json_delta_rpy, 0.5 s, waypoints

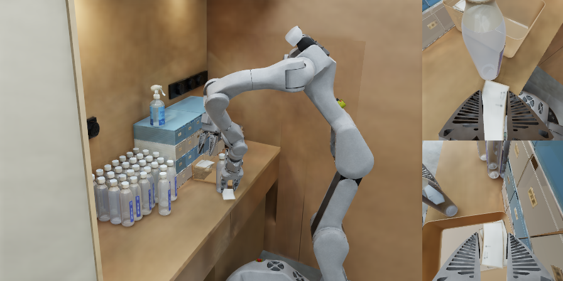R 448 -340 142, 18 43 -89, 92 -38 0, 58. L 297 -104 48, 16 -44 -89, -94 -34 0, 53. Camera 124 1776 991, 13 -93 -34, -99 -14 0

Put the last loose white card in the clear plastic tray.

{"right": {"position": {"x": -9.8, "y": 30.9, "z": 68.2}, "rotation": {"roll": 6.1, "pitch": -4.4, "yaw": -6.9}, "grip": 0.65}, "left": {"position": {"x": -0.1, "y": 0.2, "z": 0.0}, "rotation": {"roll": -0.1, "pitch": 0.0, "yaw": 0.0}, "grip": 0.40}}
